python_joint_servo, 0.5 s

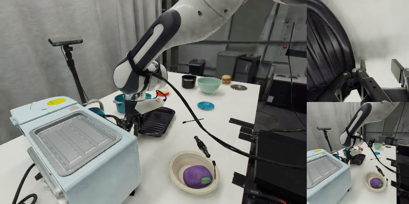R joints 22 41 -15 -99 33 138 -9, 658 133 30, 1 21 -98, 8 97 21, 46. Camera 291 499 452, 50 -73 -46, -83 -55 -3
arm.servo_j([0.383, 0.718, -0.261, -1.730, 0.580, 2.410, -0.163])
arm.gripper.move(0.046)

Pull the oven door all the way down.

arm.servo_j([0.385, 0.710, -0.259, -1.742, 0.572, 2.423, -0.162])
